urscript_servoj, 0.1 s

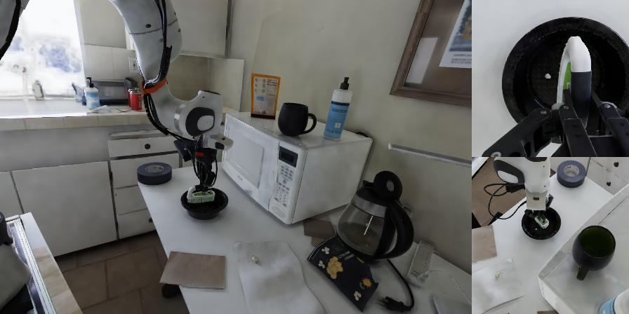R joints -3 31 7 -121 -6 151 29, 569 47 104, -2 2 -100, 37 93 1, 20. Camera 66 -518 540, 71 60 -38, 67 -74 9
servoj([-0.0607, 0.5441, 0.1263, -2.1065, -0.1091, 2.6413, 0.5107])
rq_move(196)

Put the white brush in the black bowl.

servoj([-0.0334, 0.6441, 0.0922, -2.0518, -0.1334, 2.7090, 0.5437])
rq_move(254)
